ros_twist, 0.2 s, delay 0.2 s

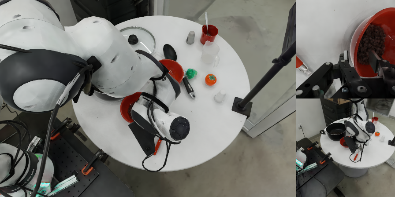R 439 -153 67, 11 48 -87, 22 84 49, 40. Camera 189 -379 956, 34 30 -89, 65 -76 0

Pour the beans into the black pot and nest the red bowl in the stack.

twist: {linear: {x: 0.003, y: 0.014, z: -0.027}, angular: {x: 0.00, y: 0.00, z: 0.00}}
gripper: {position: 0.040}
